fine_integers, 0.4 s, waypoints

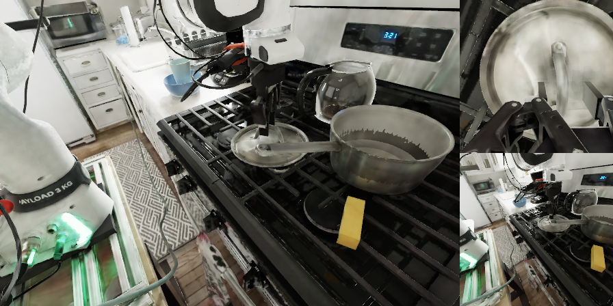R 455 -109 88, -1 -1 -100, 87 50 -1, 45. Camera 147 -471 385, 37 69 -62, 83 -55 -11
45536,-10897,8761,-15692,-27193,109,4480

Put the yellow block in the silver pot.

45411,-11681,13000,-14855,-27682,105,5517
